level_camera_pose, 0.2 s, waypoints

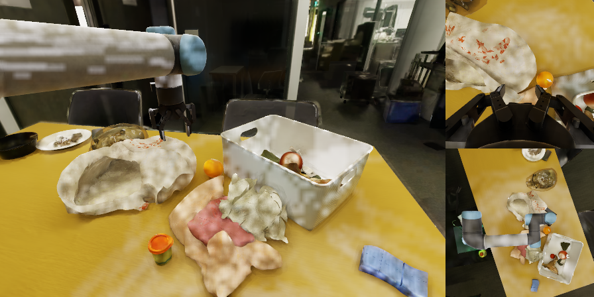R -159 295 643, 1 100 -2, 93 0 38, 70. Camera 470, -1 48 88, 100 3 0
R460574411501600498593500538070

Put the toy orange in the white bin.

R474575414508600498578495562070
